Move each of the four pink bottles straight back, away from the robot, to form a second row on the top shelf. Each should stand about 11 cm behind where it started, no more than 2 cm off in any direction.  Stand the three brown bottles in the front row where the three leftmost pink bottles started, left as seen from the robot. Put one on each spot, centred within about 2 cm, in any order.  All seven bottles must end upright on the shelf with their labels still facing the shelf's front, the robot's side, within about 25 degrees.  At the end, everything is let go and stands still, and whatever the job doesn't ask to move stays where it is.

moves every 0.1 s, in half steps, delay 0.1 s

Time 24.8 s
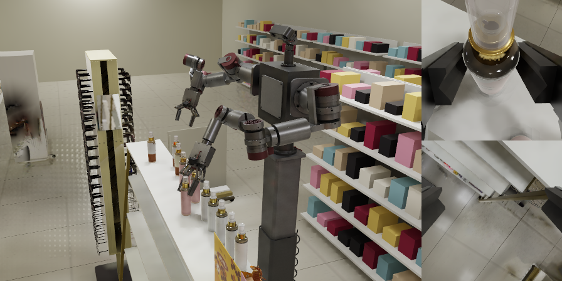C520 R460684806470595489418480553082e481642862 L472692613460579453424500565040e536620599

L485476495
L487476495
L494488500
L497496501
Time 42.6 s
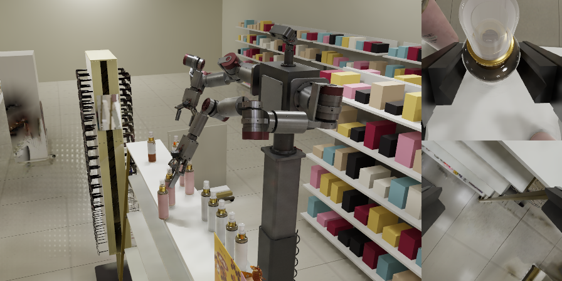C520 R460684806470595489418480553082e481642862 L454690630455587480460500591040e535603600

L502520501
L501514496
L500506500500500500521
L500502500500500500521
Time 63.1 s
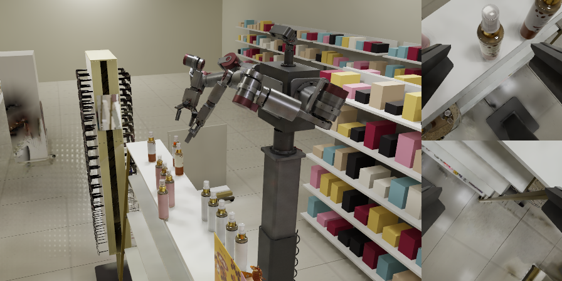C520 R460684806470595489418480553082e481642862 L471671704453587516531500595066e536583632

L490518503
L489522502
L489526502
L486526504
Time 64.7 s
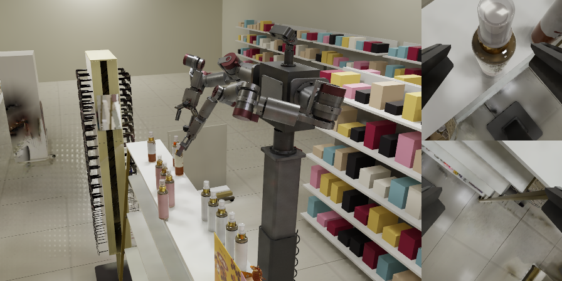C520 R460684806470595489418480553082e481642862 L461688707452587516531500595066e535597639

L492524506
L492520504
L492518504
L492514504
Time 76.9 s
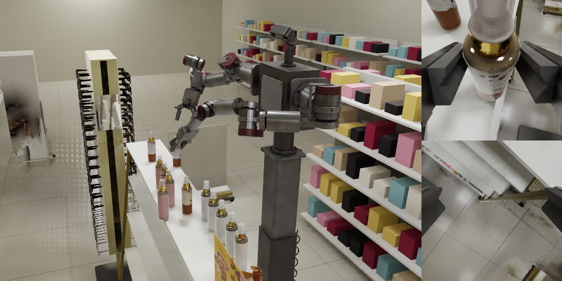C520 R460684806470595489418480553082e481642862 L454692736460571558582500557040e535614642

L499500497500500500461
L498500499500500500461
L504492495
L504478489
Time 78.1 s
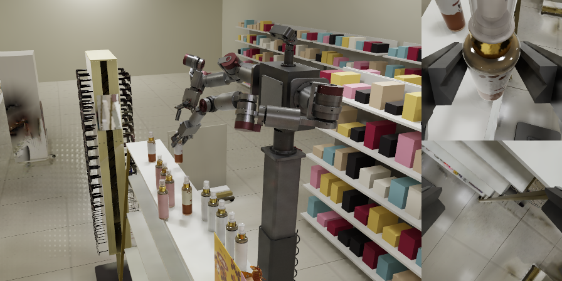C520 R460684806470595489418480553082e481642862 L457683730461572558583499557040e533604632

L500472483
L498478489
L498488495
L499496497
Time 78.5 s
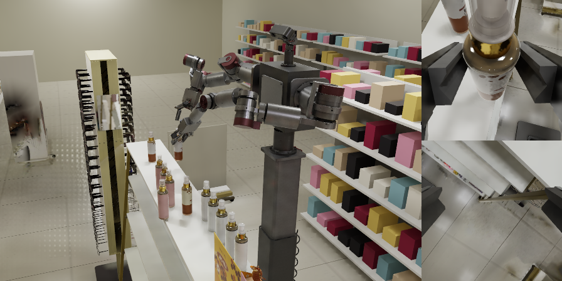C520 R460684806470595489418480553082e481642862 L457680728461572558582500557040e533601630

hold
hold
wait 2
L502502494e498502493
L511514481499500496490e498512476
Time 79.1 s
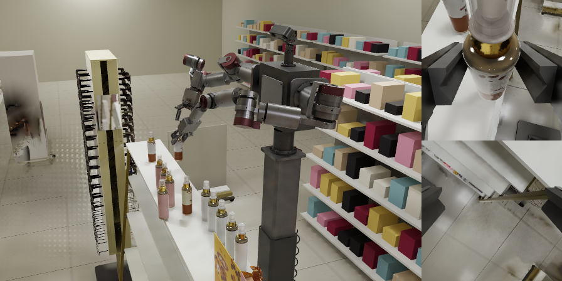C520 R460684806470595489418480553082e481642862 L457679727461572558583500556040e532602626

L518526460499500491490e496524456
L525536441500498489490e497534435
L525534428501496492490e501542418
L520530414500494494490e507550407
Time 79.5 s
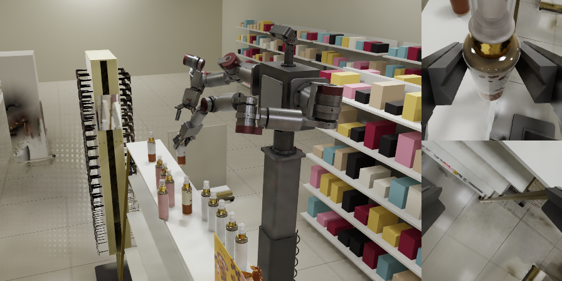C520 R460684806470595489418480553082e481642862 L462684717464574557582495557040e533607616

L513520403499492497490e517554404
L504510398499488502490e526554403
L494500396500486506490e533550408
L491496399499486508490e536542417
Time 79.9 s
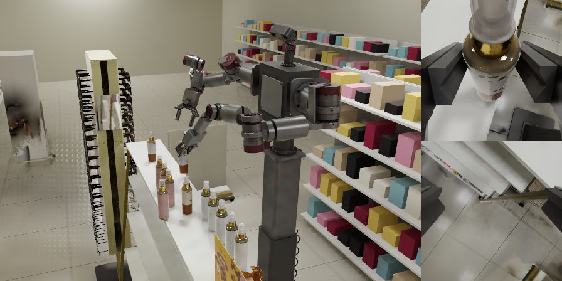C520 R460684806470595489418480553082e481642862 L463686698460574554577496563040e536616598

L488490409501488509490e535536430
L487488428499490508490e531526447
L493492453499492504490e519516471
L498496482e508506488
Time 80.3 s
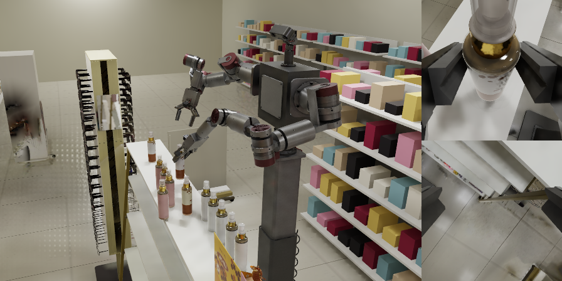C520 R460684806470595489418480553082e481642862 L461685683452572550572500569040e542622587

hold
hold
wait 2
L507504492502500501490e508512490
L525512473505498498490e527534471
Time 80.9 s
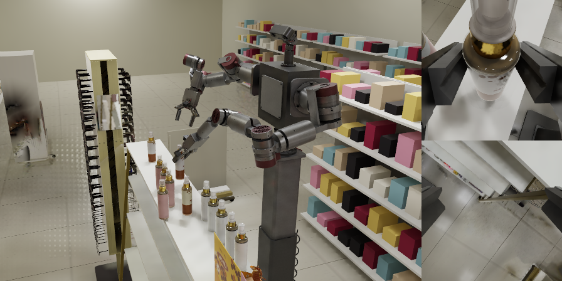C520 R460684806470595489418480553082e481642862 L462684682452571551572500569040e545625584

L542522443506494494490e551558450
L550526412506490496490e576570436
L557526382503486497490e598572426
L557524363498482499490e610562429
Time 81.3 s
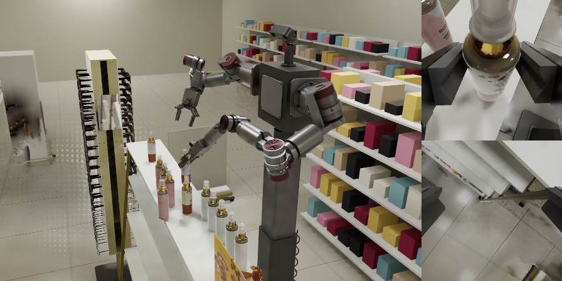C520 R460684806470595489418480553082e481642862 L473687662449570550567496574040e560637572

L555524362496482501490e609546439
L544516382493484502490e591528454
L530510421494488500490e558514474
L513506469e522504491
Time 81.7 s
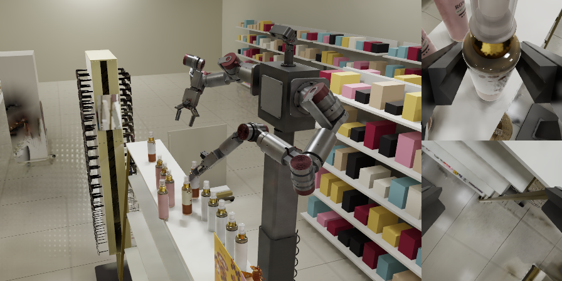C520 R460684806470595489418480553082e481642862 L480690642445572542560499580040e574643564

L503502492
hold
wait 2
L501510503
L501520503502502501490
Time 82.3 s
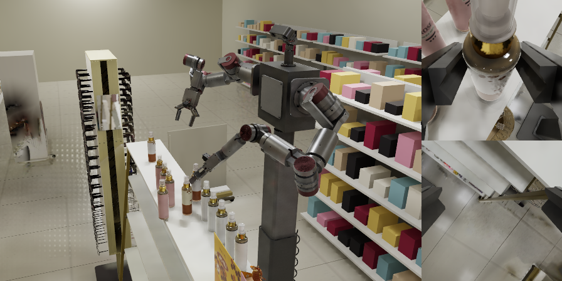C520 R460684806470595489418480553082e481642862 L480690642444571542559500580040e576644563

L500516500
L501512498
L500506500500500500521
L502502501500500500521
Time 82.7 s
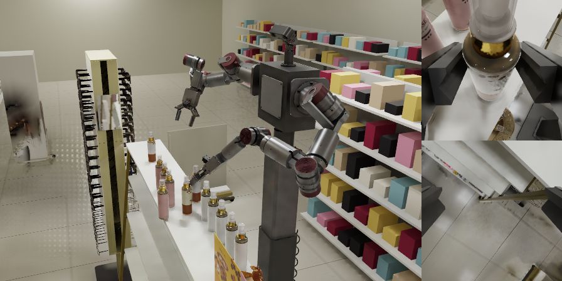C520 R460684806470595489418480553082e481642862 L480692643444571543560499580041e577644563

L502500501500500500518
hold
L501490498
L504478495
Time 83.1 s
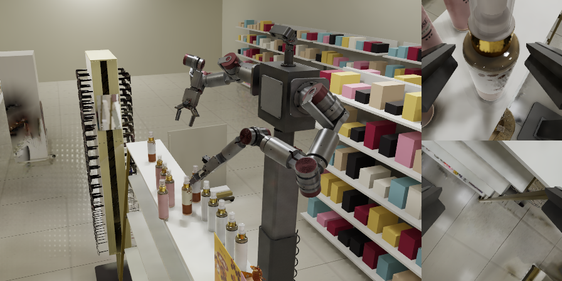C520 R460684806470595489418480553082e481642862 L481692642444571543560499580059e577644563

L506472494
L506470496
L504472495
L504470495
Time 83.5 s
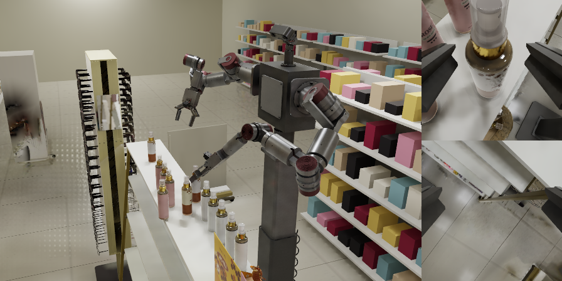C520 R460684806470595489418480553082e481642862 L482687641444571543560498580059e577642562

L504474495
L504476495
L504474495
L504470495
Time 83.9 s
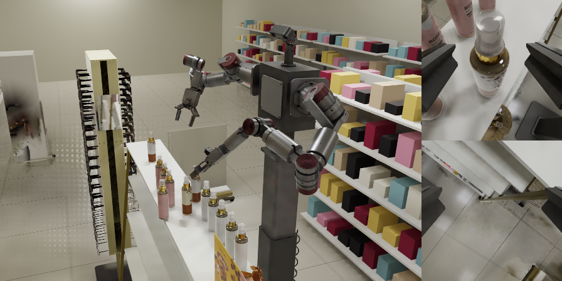C520 R460684806470595489418480553082e481642862 L483682641445571543560498580059e577640560

L506470496
L506472496
L505472493
L504474495
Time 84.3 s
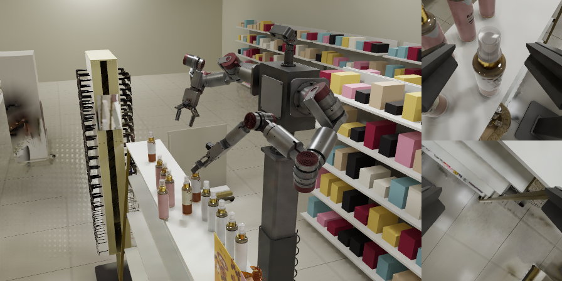C520 R460684806470595489418480553082e481642862 L484676639445571543560498580059e576637560

L501486496e492502504
Le494506506
hold
hold
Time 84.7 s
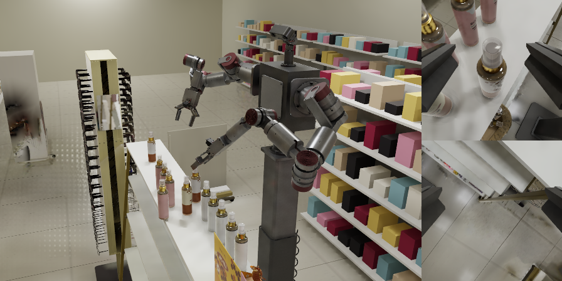C520 R460684806470595489418480553082e481642862 L484673639444570543560499580059e576636559

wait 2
L505496474497494497500e505490493
L519482405495482490500e532468471
L544462333493468485500e567444449
L572442296491458484500e595428442
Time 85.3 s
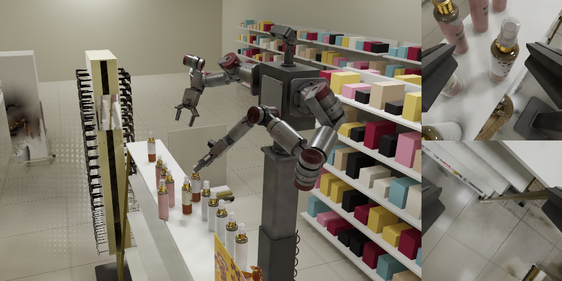C520 R460684806470595489418480553082e481642862 L491669616445577531546497589059e585629553

L594432306490460486500e605426450
L594438347491466488500e594436468
L567458411494478492500e561458483
L528480463497492497500e525482494
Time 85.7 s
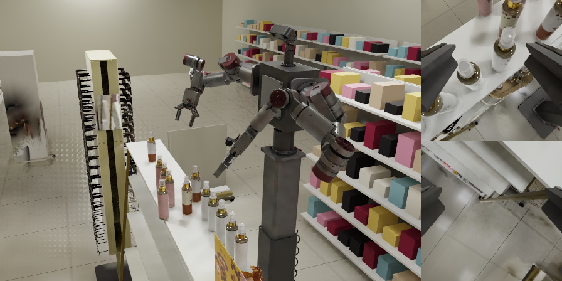C520 R460684806470595489418480553082e481642862 L507658590446583516527499596059e599620547

L505494491
hold
hold
hold
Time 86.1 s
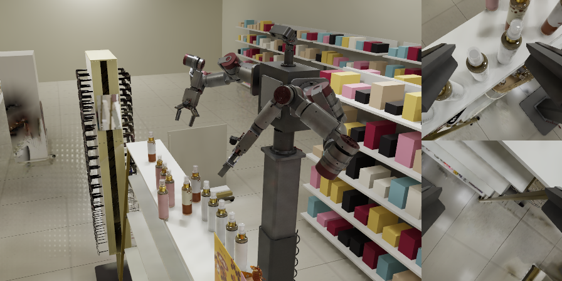C520 R460684806470595489418480553082e481643861 L507658589446583516528499596059e601618546

hold
R495498479494498500500e500506494
R476492424478492501500e500524477
R451482364461488503500e503544456
R430474333449490505500e511562440
R413472333449494507500e521570429
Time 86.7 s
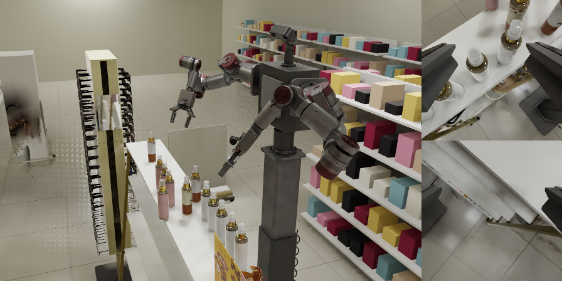C520 R449680782469588464414490551082e483650855 L507658589446583516528499596059e601618546

R403480360453500507500e528570427
R407494397464506506500e534562434
R424510433475508506500e534552446
R453514464486506504500e527532467
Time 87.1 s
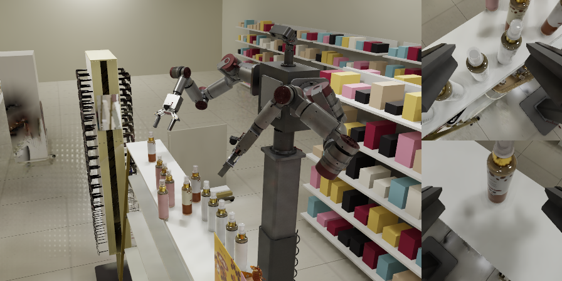C520 R429678760462573443415498553082e487661843 L507658589446583516528499596059e601618546

R483510488494502500500e513514488
R499504497
hold
hold
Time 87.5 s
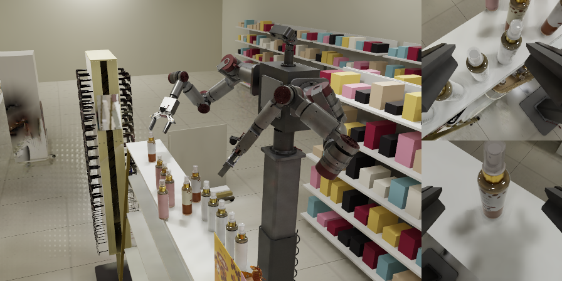C520 R427679758462571441416500554082e490665840 L507658589446583516528499596059e601618546

hold
hold
R494508492500500500484
R490516486501502498484
R489520483501502498488
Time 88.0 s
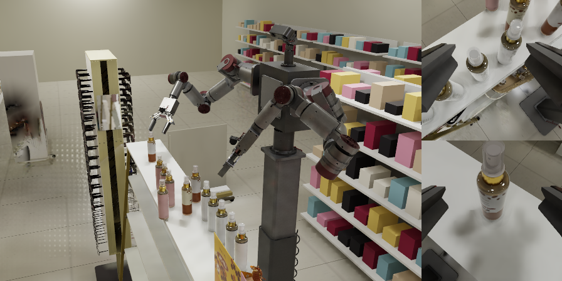C520 R426681756462571441416500555067e490665839 L507658589446583516528499596059e601618546

R489520483
R491520484
R491520484
R489520483
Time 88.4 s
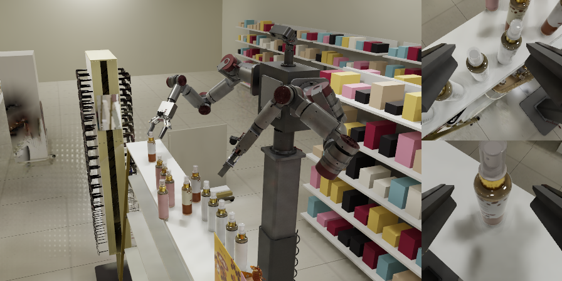C520 R424685754461571441417500555067e491666837 L507658589446583516528499596059e601618546

R490520481
R491520482
R491520484
R489520483
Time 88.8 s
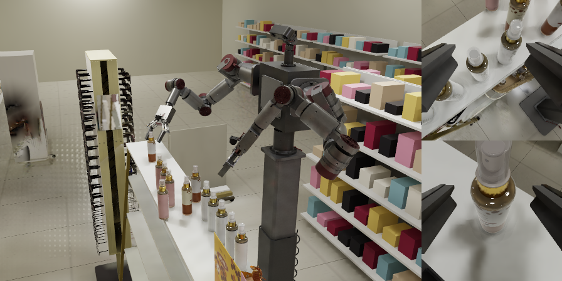C520 R422689750462571441417500555067e492667834 L507658589446583516528499596059e601618546

R490520481
R494514487
R498506495500500500460
R500502500500500500460
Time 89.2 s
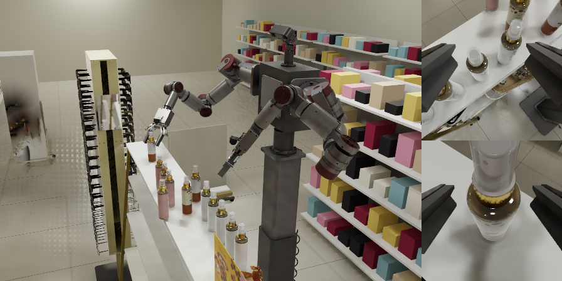C520 R420692748462571441417500555048e492668833 L507658589446583516528499596059e601618546

R500500500500500500460
R500500500500500500460
R500500500500500500461
R500500500500500500461
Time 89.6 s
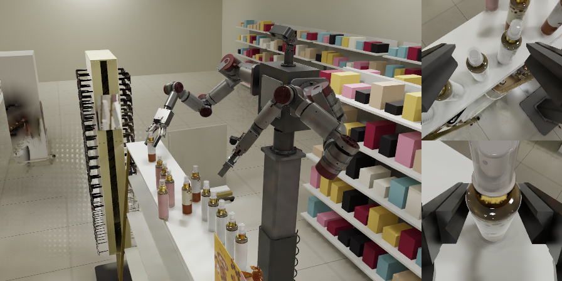C520 R420692748462571441417500555040e492668832 L507658589446583516528499596059e601618546

R502490494
R506480489
R507474487
R507472486
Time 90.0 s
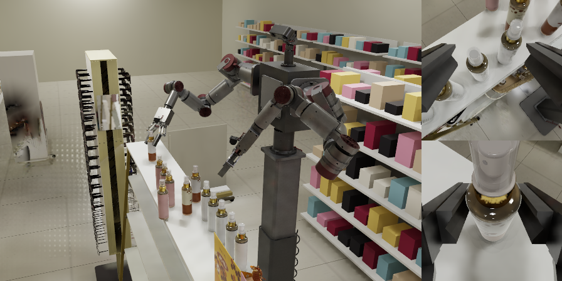C520 R421688746462571441417500555040e490667831 L507658589446583516528499596059e601618546

R507472486
R504480489
R504480489
R507476487
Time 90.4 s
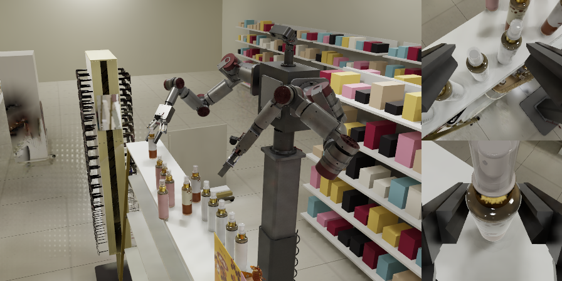C520 R422685744462571441417500555040e488666828 L507658589446583516528499596059e601618546

R507472486
R507474487
R507474487
R504480489
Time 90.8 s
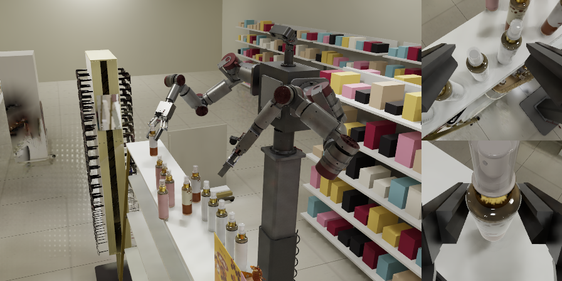C520 R424679741462571441416500555040e486664825 L507658589446583516528499596059e601618546

R502490494
hold
hold
hold
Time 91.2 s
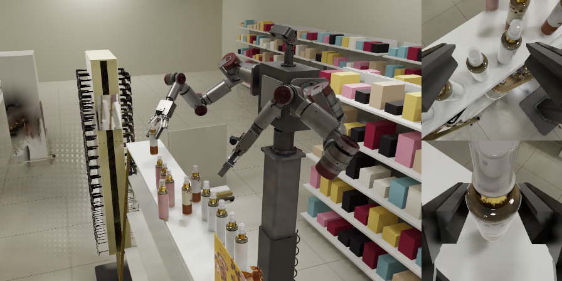C520 R424678741461571441416500555040e485664822 L507658589446583516528499596059e601618546

R502504488499500497490e501500492
R510514453496502492490e504504465
R525528405495504485490e508504431
R546534357495504483490e514502399
R568534325497504484490e522496376
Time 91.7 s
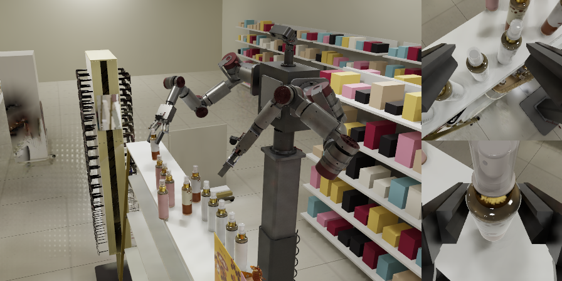C520 R429685724466573441419509558040e487664811 L507658589446583516528499596059e601618546

R592528306500502489490e535486364
R612516304502498494490e547476362
R625502309503494503490e556466365
R628490331504494512490e563462382
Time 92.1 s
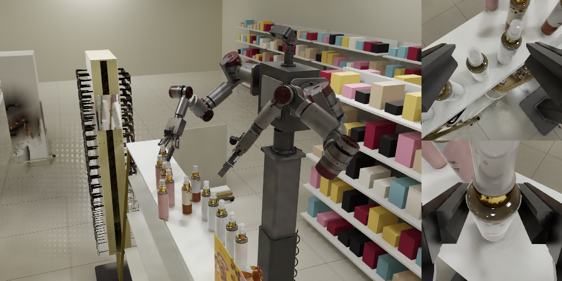C520 R452690681468576443421511560040e497659783 L507658589446583516528499596059e601618546

R625476351502494518490e566460396
R608468379501492522490e561462418
R583472415500492519490e547470445
R552478448498496512490e530482468
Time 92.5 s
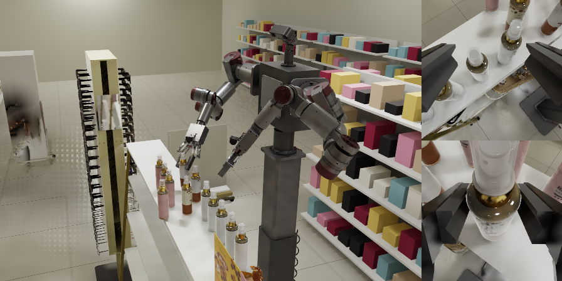C520 R472685659461572443418501557040e506653768 L507658589446583516528499596059e601618546

R522490480e513492488
R504496495
hold
hold
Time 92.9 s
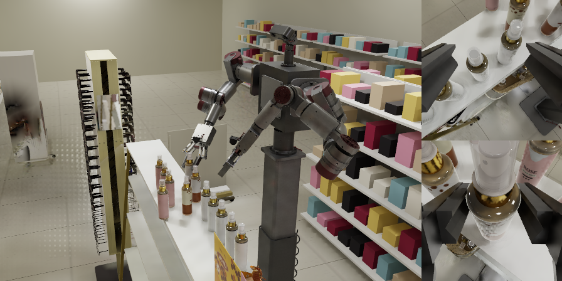C520 R473685658460571442418500557040e509652766 L507658589446583516528499596059e601618546

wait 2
R500512500
R500524500
R500530500
R500530500
R502526501502498501490
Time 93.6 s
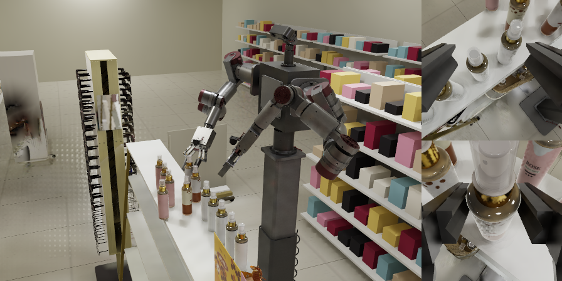C520 R473690657460571442418500557040e509654767 L507658589446583516528499596059e601618546

R501518503
R499510502
R500506500500500500521
R500504500500500500521
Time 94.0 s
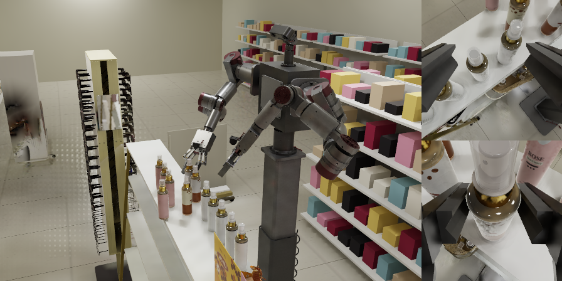C520 R473692657460571442417500556048e510655767 L507658589446583516528499596059e601618546

R500502500500500500518
hold
R506494508
R513488517
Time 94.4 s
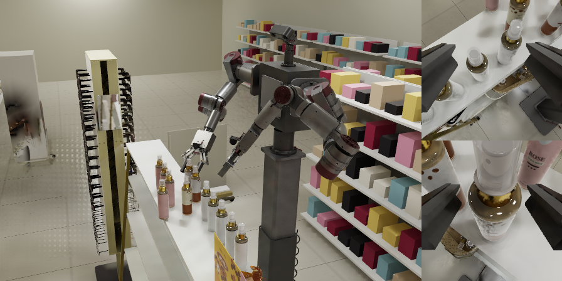C520 R473691658460571442417500556059e510655768 L507658589446583516528499596059e601618546

R514486522
R512486521
R512486521
R512486519
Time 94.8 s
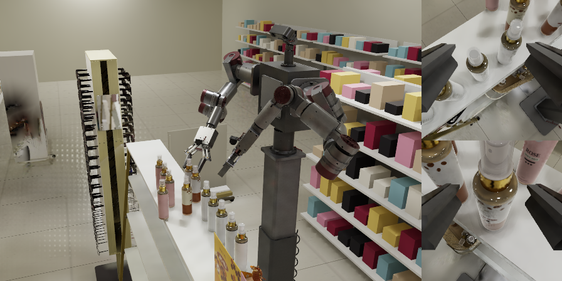C520 R476688662460571442417500556059e510657769 L507658589446583516528499596059e601618546

R512488519
R514486520
R514486522e489502507
R514486522e487500506
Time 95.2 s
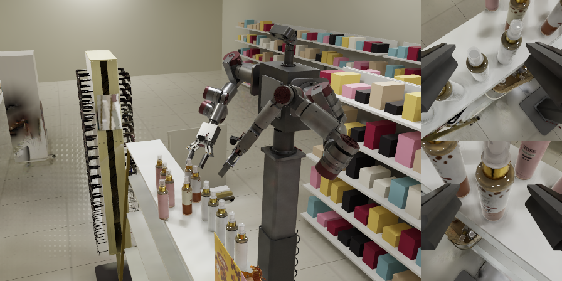C520 R480685667460571442417500556059e510658770 L507658589446583516528499596059e601618546

R504492512
hold
hold
hold
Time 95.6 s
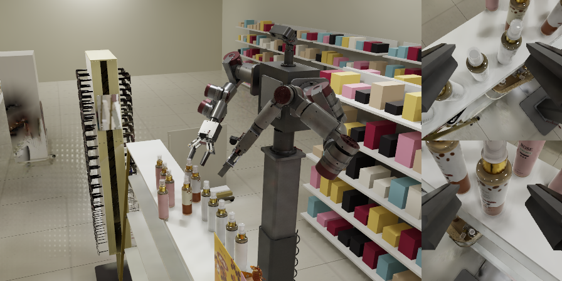C520 R480684668460571442417499556059e507658772 L507658589446583516528499596059e601618546

R488500511501502498500e492500504
R457498542503508492500e472500518
R417496585504516489500e446500534
R384488629507522486500e424498554
R373478661507526486500e412492569
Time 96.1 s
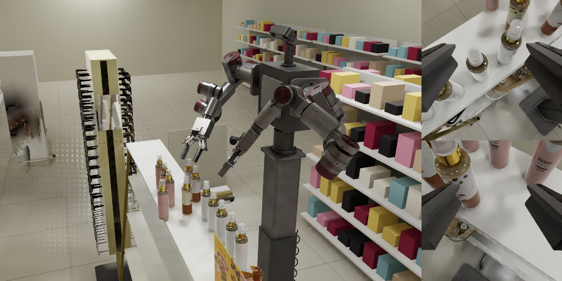C520 R466683684461576448423504564059e499658778 L507658589446583516528499596059e601618546

R373464684507526487500e409486584
R381456704507524492500e410480598
R402452705508524496500e419476603
R422452695508522501500e433472599
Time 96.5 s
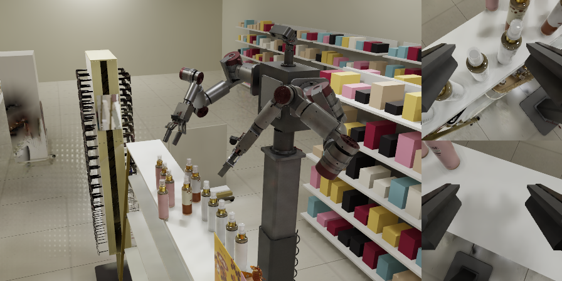C520 R444675724459581459436506576059e482655795 L507658589446583516528499596059e601618546

R444456675509518503500e447472590
R463468633507512505500e465476570
R479478584505508504500e480486546
R492492535e492492516
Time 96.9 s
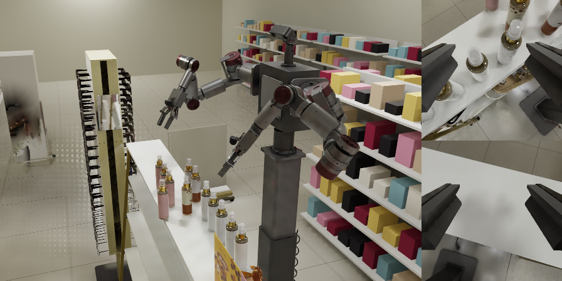C520 R435667752453582467444501583059e474650809 L507658589446583516528499596059e601618546

R497498508
hold
hold
hold
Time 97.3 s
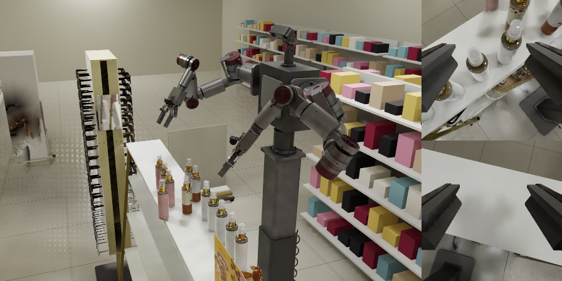C520 R435667753453582468444500583059e473650811 L507658589446583516528499596059e601618546

hold
hold
hold
hold
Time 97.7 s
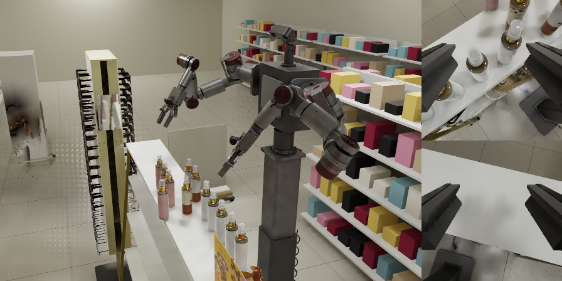C520 R435667753453582468444500583059e473650811 L507658589446583516528499596059e601618546

hold
hold
hold
hold
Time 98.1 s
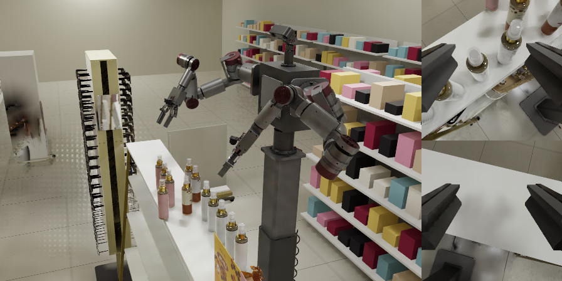C520 R435667753453582468444500583059e473650811 L507658589446583516528499596059e601618546

hold
hold
